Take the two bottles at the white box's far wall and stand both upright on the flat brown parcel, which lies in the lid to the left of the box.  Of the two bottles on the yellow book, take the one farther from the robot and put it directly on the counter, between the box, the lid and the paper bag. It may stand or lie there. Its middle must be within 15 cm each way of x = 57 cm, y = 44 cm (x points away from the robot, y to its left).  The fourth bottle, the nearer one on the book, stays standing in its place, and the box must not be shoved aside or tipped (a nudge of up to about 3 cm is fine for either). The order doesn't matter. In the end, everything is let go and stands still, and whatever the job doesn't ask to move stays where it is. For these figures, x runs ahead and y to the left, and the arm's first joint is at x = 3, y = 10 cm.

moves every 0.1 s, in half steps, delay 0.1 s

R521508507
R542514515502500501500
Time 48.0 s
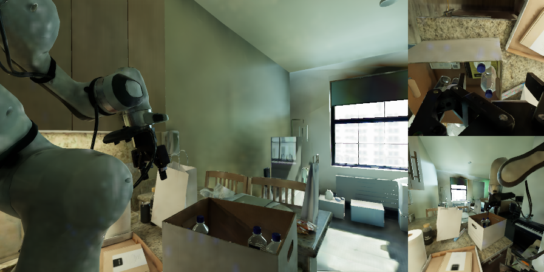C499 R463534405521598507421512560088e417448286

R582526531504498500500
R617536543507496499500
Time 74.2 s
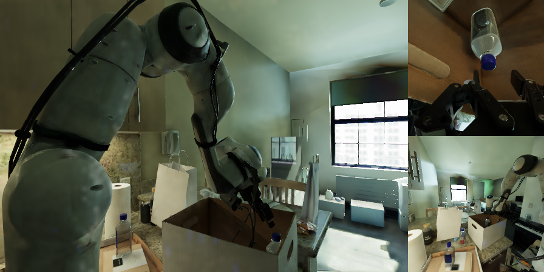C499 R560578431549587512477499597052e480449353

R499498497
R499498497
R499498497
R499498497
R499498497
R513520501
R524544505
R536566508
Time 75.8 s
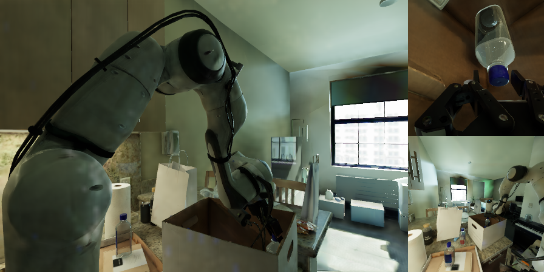C499 R567592431549587510478502598052e489458359

R499506511
R498506508
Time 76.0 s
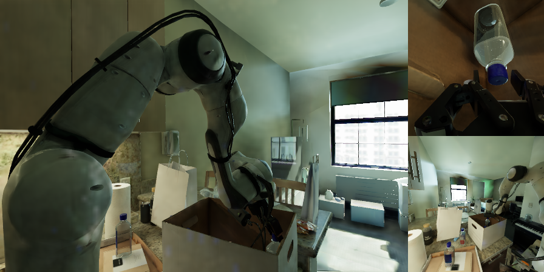C499 R567591432549587510478501597052e489458360

R499506506
R500504504500500500460
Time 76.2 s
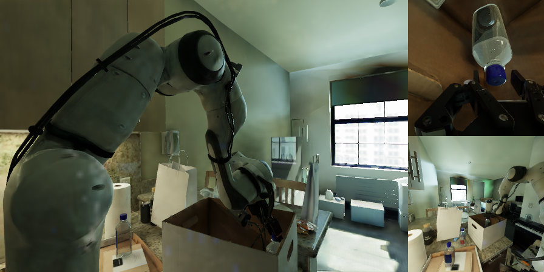C499 R567592432549587511477500597052e489458360

R501500503500500500460
R502500501500502500460
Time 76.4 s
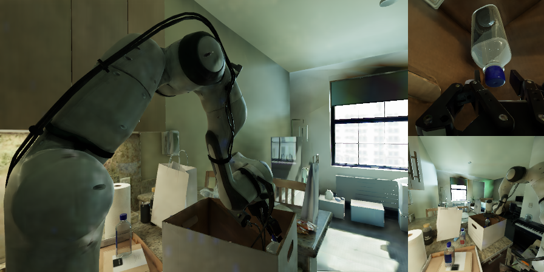C499 R567592433549587511477500597044e489459361

R501498498500502500461
R501498498500502500470
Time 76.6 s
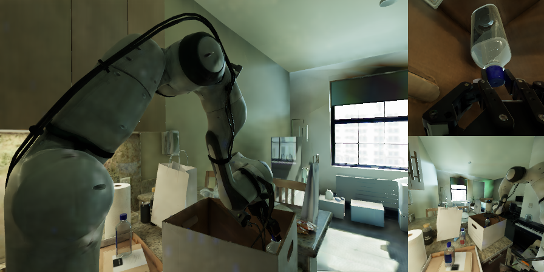C499 R567592433549586511477500597029e489459361

R499498497500500500470
R499498497500500500470
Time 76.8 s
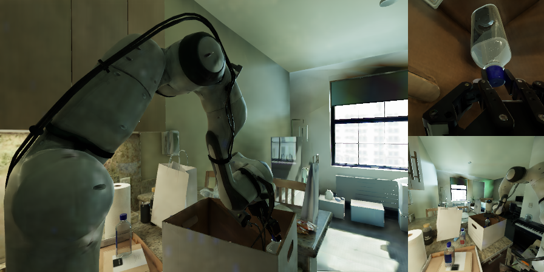C499 R568592433549586511477500597029e489459361

R489480495
R481460493
R471422491
R462388487
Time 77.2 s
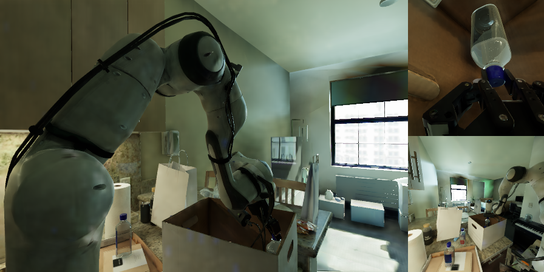C499 R568590434549586512478499597029e487457360

R455348479
R453322468493500501490
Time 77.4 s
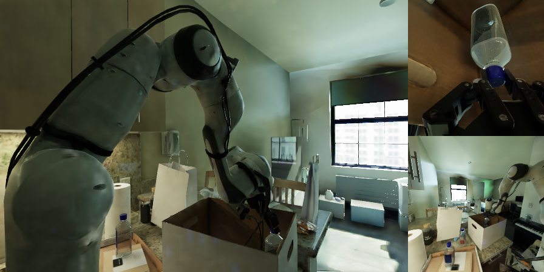C499 R567584435549586514478497597029e485455358

R455306459492500503490
R457302454490498502490
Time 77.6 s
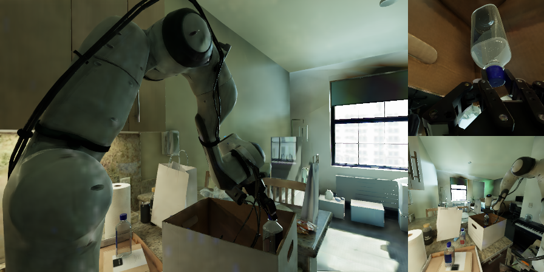C499 R565567437550585514479496598029e478447352

R447308458490498502490
R433316463492498503490
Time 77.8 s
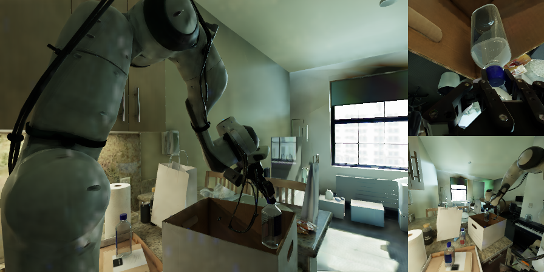C499 R564556436550585514479497598029e473443347

R403336477491498505490
R379354486491498505490
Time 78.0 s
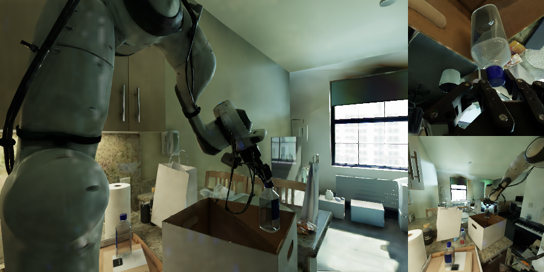C499 R560538436551585513480497598029e463439341

R347384498491500505490
R327408504491500505490
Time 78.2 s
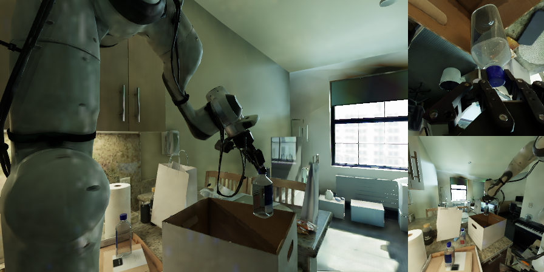C499 R551527438551585513480497598029e456436337

R312440511491502505490
R308460511493504506490
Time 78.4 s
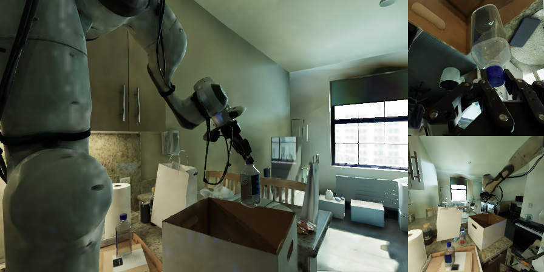C499 R542521441551585512480498598029e451435334

R307482513495506506490
R309496514496508505490
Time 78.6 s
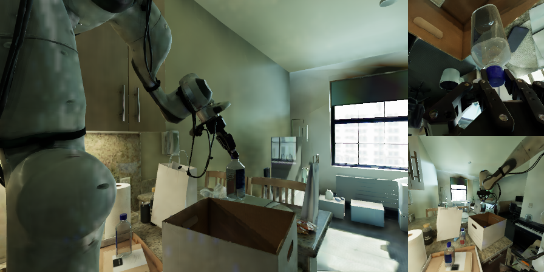C499 R524517445551585512480498598029e445435331

R310504507496510505490
R309508503494510504490
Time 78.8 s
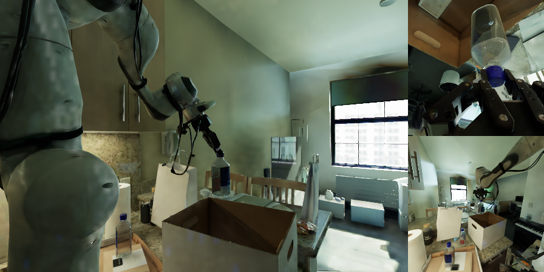C499 R510516448551586511482498598029e442435330

R309508494494510504490
R311506486494510504490
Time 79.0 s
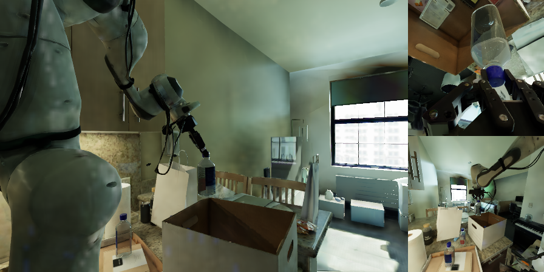C499 R496517450551586510483498599029e439435329

R311506479494510504490
R314504474495510502490
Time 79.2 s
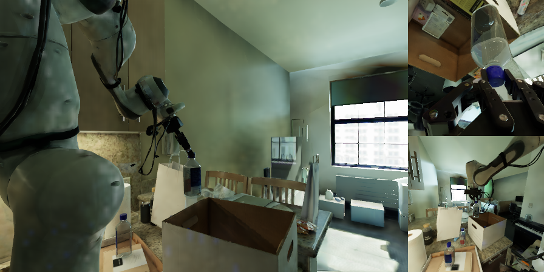C499 R485517450551586510484498599029e437435328

R316514470495508502490
R316526469494508504490
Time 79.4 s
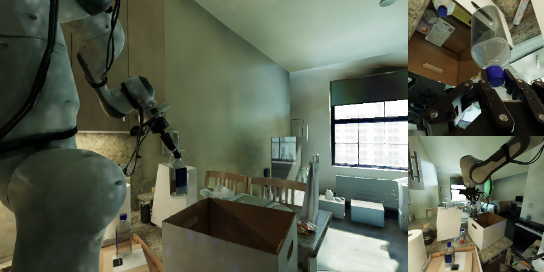C499 R467518450551586509486498599029e434435327

R323548469494508504490
R328566472494508504490
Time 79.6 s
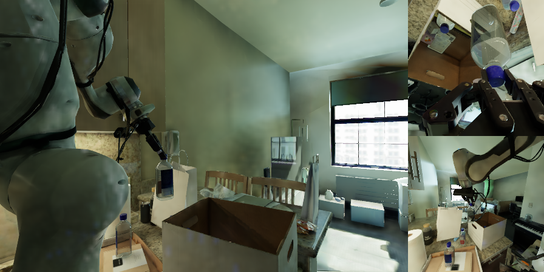C499 R457519449551585509487497599029e433435327

R343598477493508506490
R359622481491508505490
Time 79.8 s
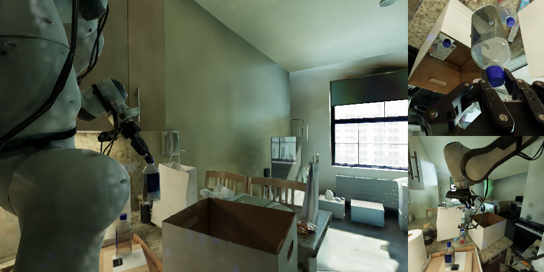C499 R440525447551586509488496599029e433435329

R389648487490506502490
R412666490490504502490
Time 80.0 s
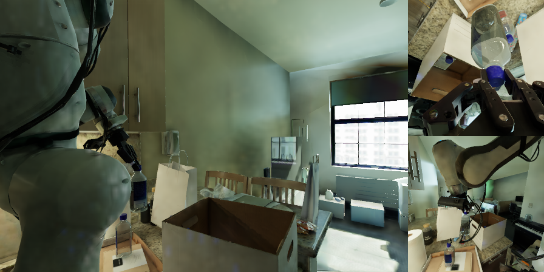C499 R431534446551586509490496599029e435436335

R437684493490504502490
R455696493492502503490
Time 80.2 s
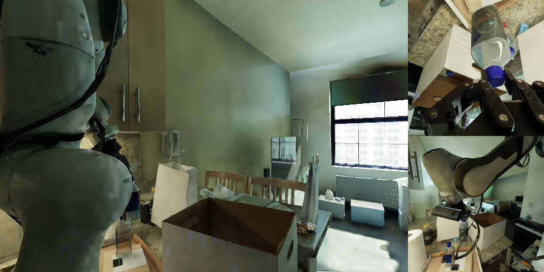C499 R425546446551586507491497600029e439438344

R471694496492502503490
R481686493494500504490
